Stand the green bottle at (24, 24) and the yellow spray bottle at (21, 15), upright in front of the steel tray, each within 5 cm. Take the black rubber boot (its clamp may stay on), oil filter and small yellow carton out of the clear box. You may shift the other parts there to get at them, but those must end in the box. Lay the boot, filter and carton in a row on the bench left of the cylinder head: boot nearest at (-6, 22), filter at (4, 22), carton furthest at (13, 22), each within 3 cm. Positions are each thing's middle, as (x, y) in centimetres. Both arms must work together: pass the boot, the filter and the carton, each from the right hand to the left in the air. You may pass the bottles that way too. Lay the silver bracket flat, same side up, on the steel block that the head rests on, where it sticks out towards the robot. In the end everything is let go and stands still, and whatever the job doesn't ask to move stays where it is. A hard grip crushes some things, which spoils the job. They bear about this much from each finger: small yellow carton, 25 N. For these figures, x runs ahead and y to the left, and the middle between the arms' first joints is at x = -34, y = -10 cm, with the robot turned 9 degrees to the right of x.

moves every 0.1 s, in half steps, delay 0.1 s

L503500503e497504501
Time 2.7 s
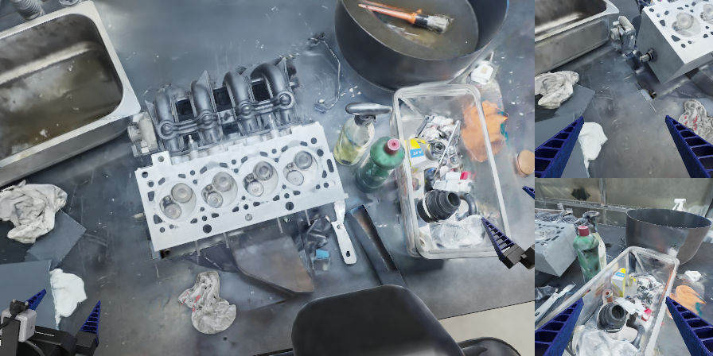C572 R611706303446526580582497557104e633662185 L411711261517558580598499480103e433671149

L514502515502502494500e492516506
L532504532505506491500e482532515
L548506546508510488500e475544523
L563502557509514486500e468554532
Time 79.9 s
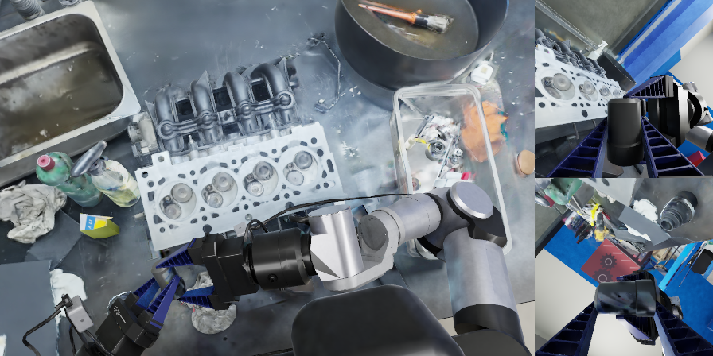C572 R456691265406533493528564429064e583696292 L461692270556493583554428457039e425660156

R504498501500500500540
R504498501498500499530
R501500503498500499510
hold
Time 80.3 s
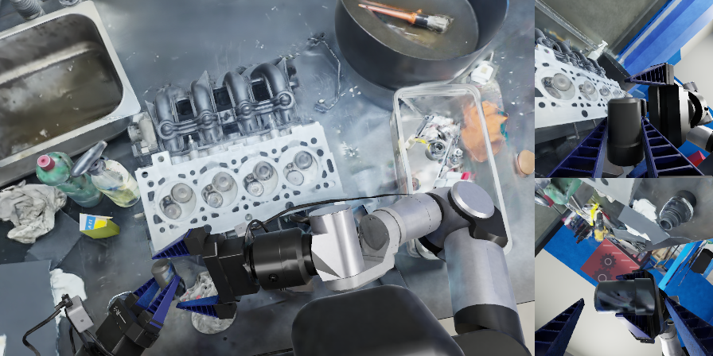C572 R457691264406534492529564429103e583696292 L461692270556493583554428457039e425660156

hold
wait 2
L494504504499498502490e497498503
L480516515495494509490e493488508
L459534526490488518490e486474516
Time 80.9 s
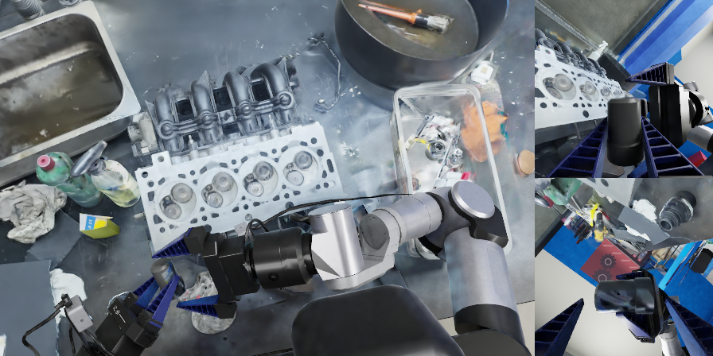C572 R457691265406534492529564428103e583695292 L459693271554495584557428459039e424658157

L440550535484484528490e480462527
L423566540478482535490e477454537
L412576542476480540490e474452546
L404584540472482545490e471452556
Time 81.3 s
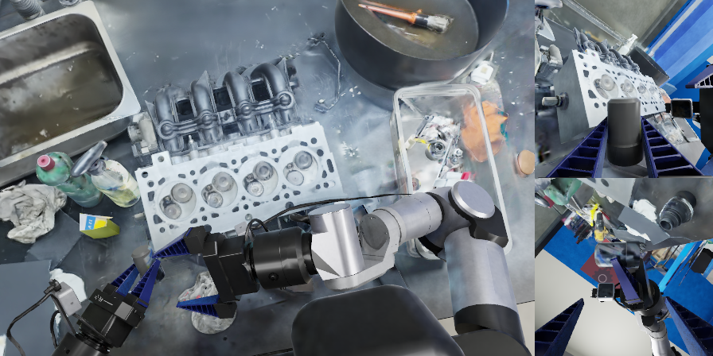C572 R457691265406534492529564428103e583695292 L446704278543516589574438475039e421652163

L404588535467486548490e470454564
L405590531465488547490e468462571
L414592524464492545490e468472576
L428594514463496542490e469482578
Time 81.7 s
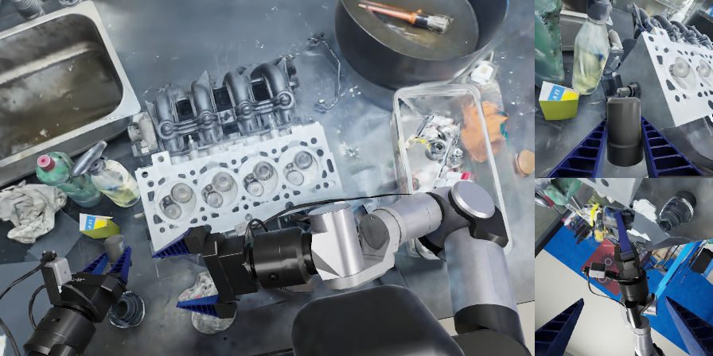C572 R457691265406534492529564428103e583695292 L426723285523548584593464496039e414643176

L441590506462500538490e472492577
L457586496463504530490e475502574
L470582488464504526490e478512566
L482574484466506520490e481518557
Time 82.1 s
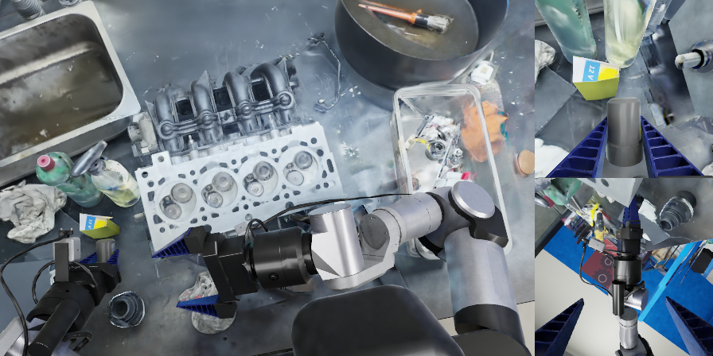C572 R457691265406534492529564428103e583695292 L415742285507574567599489501039e408642191

L496562482470508513490e484520547
L500550481476506509490e487520538
L503536484481504506490e491516527
L503520491489502503490e495510515
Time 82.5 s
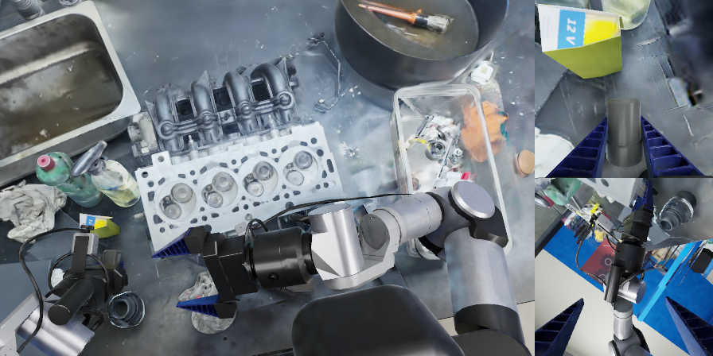C572 R457691265406534492529564428103e583695292 L414755281502586550600498498039e405646200

L501506498e498504506
hold
hold
hold
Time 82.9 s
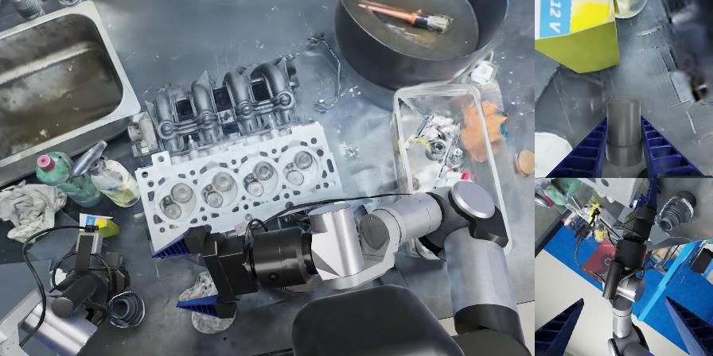C572 R457691265406534492529564428103e583695292 L414756280502588547600499497039e405647202

hold
R501498498500500500460 L499502502
R503498499500500500460 L499504502
R503500499500500500460 L500506500
R504500501500500500477 L501506498500500500519
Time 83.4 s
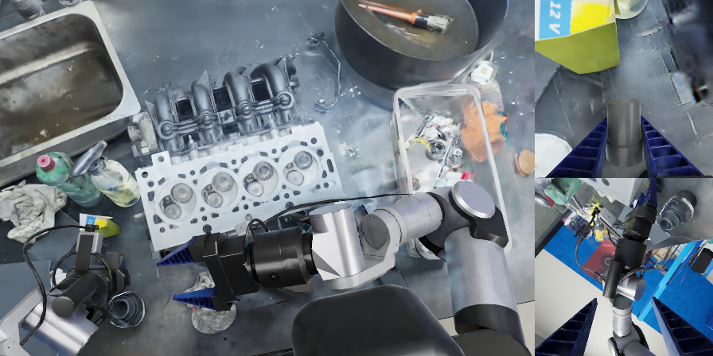C572 R457691265406533492529564428057e583695292 L414757280502588547600499497039e405647203

R504500499500500500489 L501504498500500500519
L501502498500500500514
hold
hold
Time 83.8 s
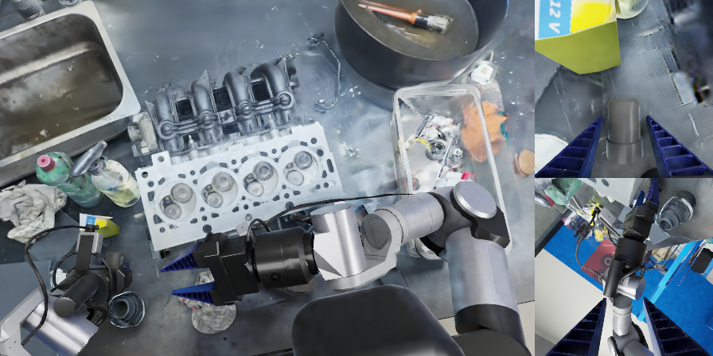C572 R458691265406534492529564429047e584695292 L414757280502588548600499497056e405647202

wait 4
L501460523508500503500e506488489
L504382556518498508500e517466463
L505358561524498510500e520462454
L508418534515502505500e511482472
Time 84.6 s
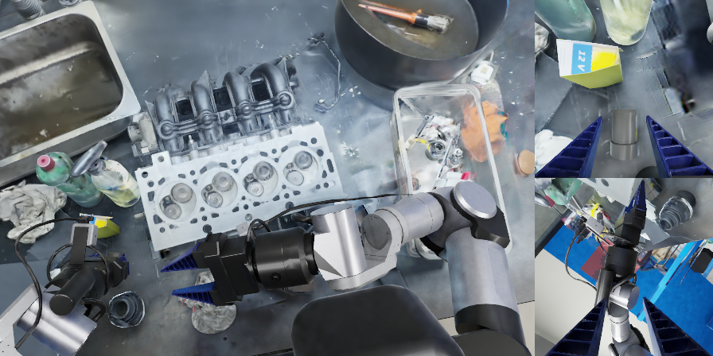C572 R458691265406533492529564428047e584695292 L415743286499584554600503499056e406644199

L503482505
hold
hold
L497498501
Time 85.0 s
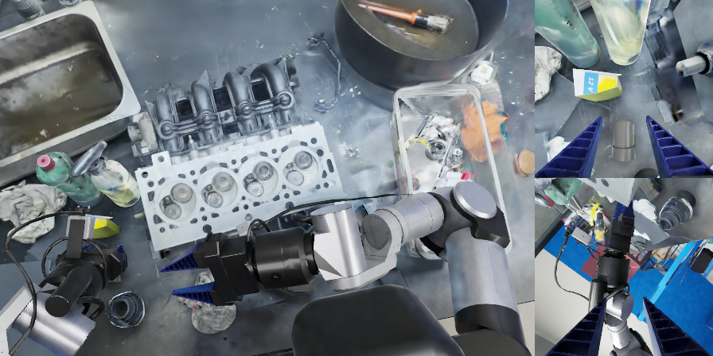C572 R458691265406533492529564428047e584695292 L415737288498582557600504498056e407642196

L497498501
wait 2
R500504500e501496503
R505514497496500494500e503490503
R513530494489502484500e504484508
R522544492482504477500e505476510
R528556491480506472500e509468511
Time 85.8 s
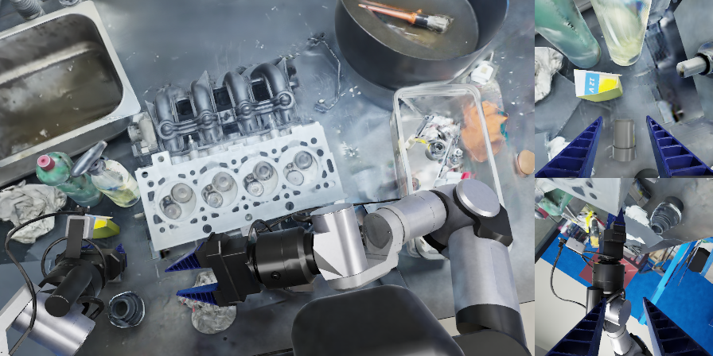C572 R460695265409540492532557424047e585693293 L415737288498582557600504498056e407642196

R538568494476510465500e511462512
R549572498475516460500e513454513
R562576504474522458500e517450512
R573578508473526455500e518446510
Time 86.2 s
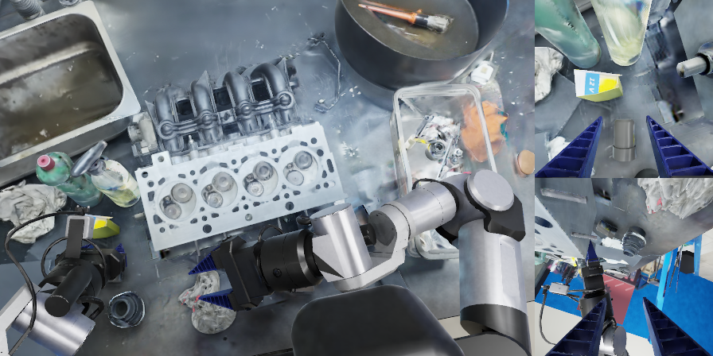C572 R469709264421561491534532412047e587685295 L415737288498582557600504498056e407642196

R583578515472532453500e518444508
R592572520474538451500e519440506
R601564525477544450500e518440502
R609554528479550451500e519440500
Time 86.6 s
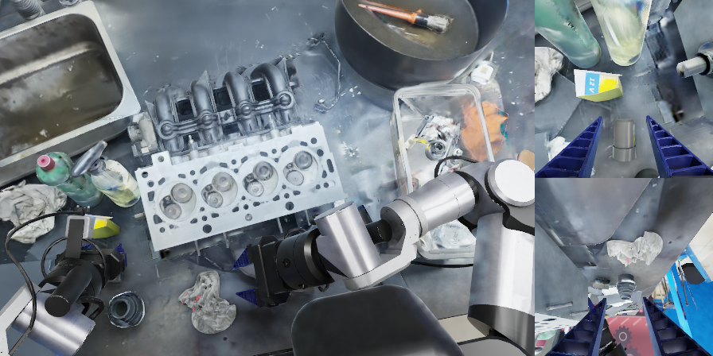C572 R490727269448585494510499401047e593672296 L415737288498582557600504498056e407642196

R614544532482552454500e523440495
R614534530485554457500e523442493
R613524527489556458500e522446491
R610516524492554461500e521450488
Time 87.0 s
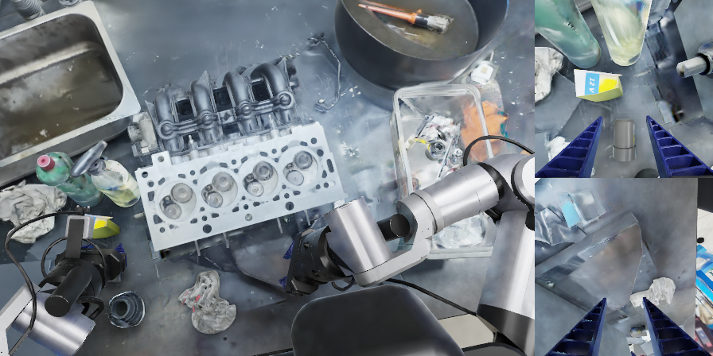C572 R511734274474596498472490405047e597661295 L415737288498582557600504498056e407642196

R602508522494552466500e522454486
R596500515497550472500e522460486
R585496512498544474500e520466485
R571494507499538478500e515470488
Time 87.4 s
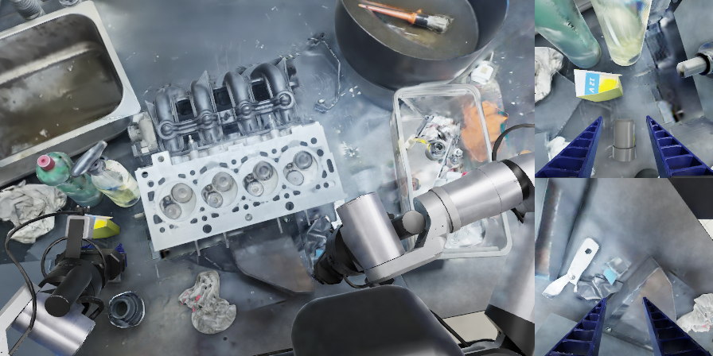C572 R533735278496600499436497423047e601653293 L415737288498582557600504498056e407642196

R555494506499532483500e512476489
R542494501500522487500e509484492
R523496499500512494500e506490496
R509498499e503496499
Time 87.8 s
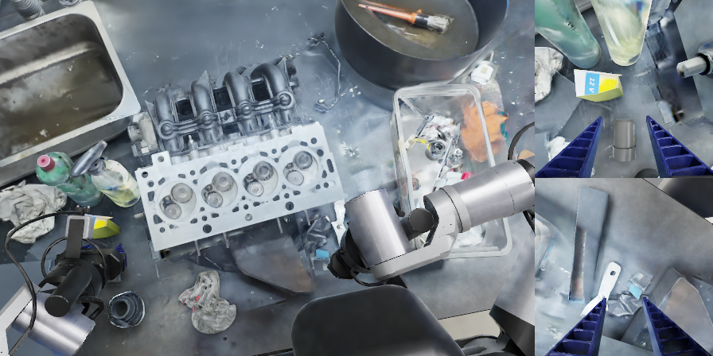C572 R543734279507600499422505438047e603648291 L415737288498582557600504498056e407642196

hold
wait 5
R497510509500504500500e501512503
R489534532503516505500e508540507
R486566554507530511500e518572508
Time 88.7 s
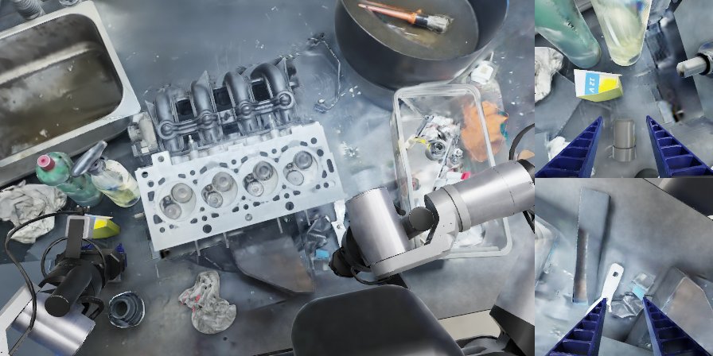C572 R543736282506600500418505443047e605653291 L415737288498582557600504498056e407642196

R493590565506538513500e528594503
R505598561505540510500e532600494
R518590548504538508500e530586487
R517560525501524503500e521556488
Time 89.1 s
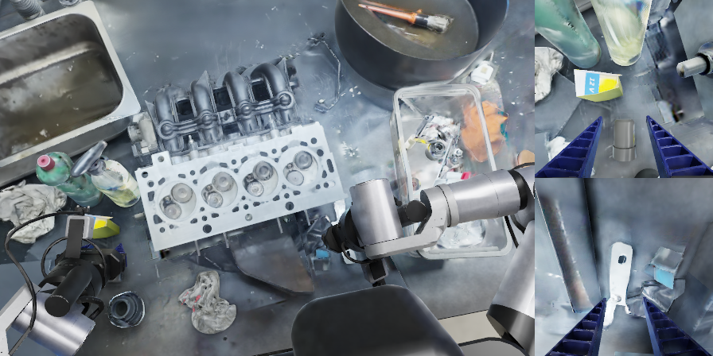C572 R543753295500600505406501465047e609667291 L415737288498582557600504498056e407642196

R508524509499510502500e508524494
R499504504
hold
hold
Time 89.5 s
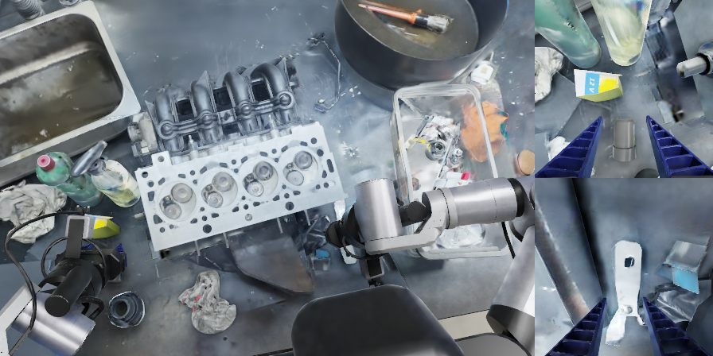C572 R544758297499600504404500472047e611673290 L415737288498582557600504498056e407642196

hold
R497502501502500501493
R497504503502500501493
R496506499
R496508499e487472508
R498508499e486466510
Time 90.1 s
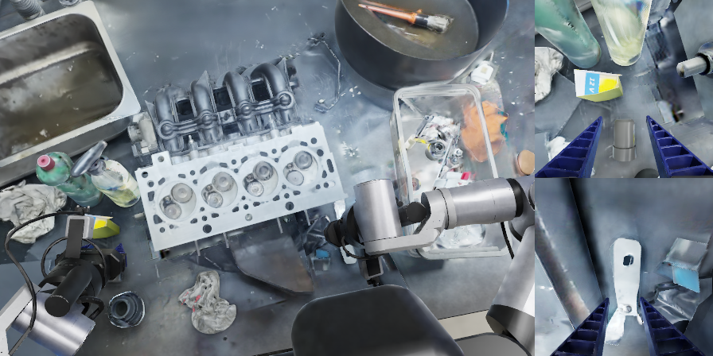C572 R544759297498600505404500472040e611673290 L415737288498582557600504498056e407642196

R503506505
R501506503
R497504501500500500473
R498502499500500500473e490480505
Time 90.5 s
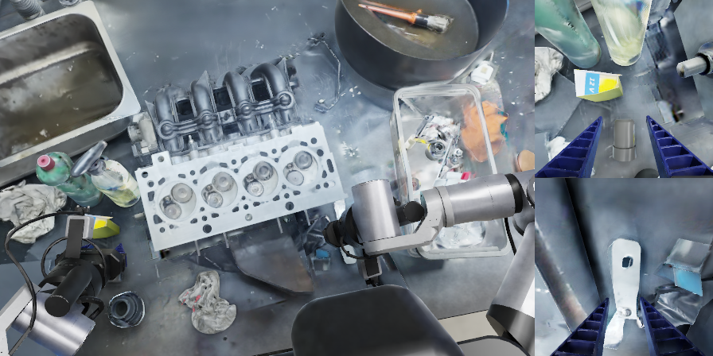C572 R543760297498600505404500472028e609669291 L415737288498582557600504498056e407642196

R500502500500500500485e492480506
R503502499501500498487
R503502499501500498487
R503502499498500499487
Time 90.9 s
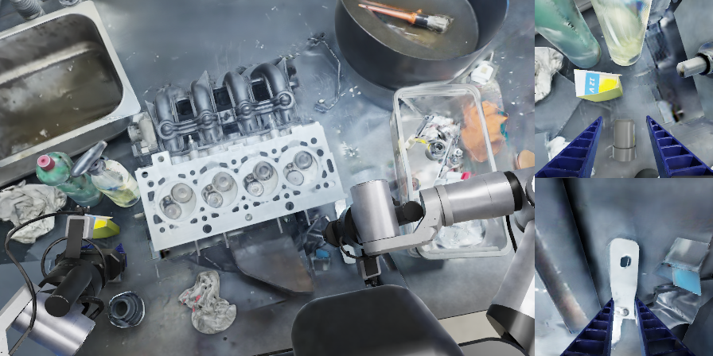C572 R543760297498600505404500472027e608667291 L415737288498582557600504498056e407642196

hold
hold
hold
hold
